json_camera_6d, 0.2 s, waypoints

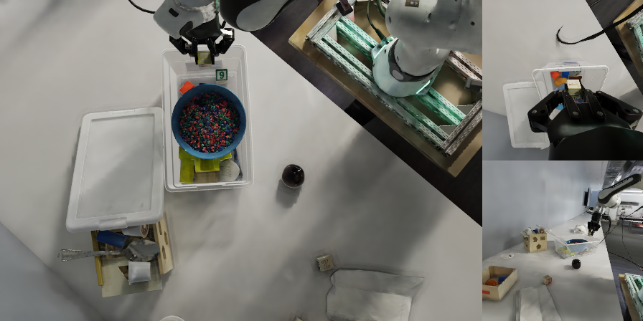R -81 -229 1093, 0 40 92, 100 -2 0, 31. Camera 1204, 0 -13 -99
{"arm": {"position": [-0.081, -0.229, 1.093], "rotation": [-0.014, -0.918, 0.395, 1.000, -0.015, 0.001], "gripper": 0.031}}

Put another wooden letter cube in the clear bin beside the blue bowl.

{"arm": {"position": [-0.094, -0.230, 1.083], "rotation": [-0.053, -0.921, 0.386, 0.999, -0.051, 0.014], "gripper": 0.000}}
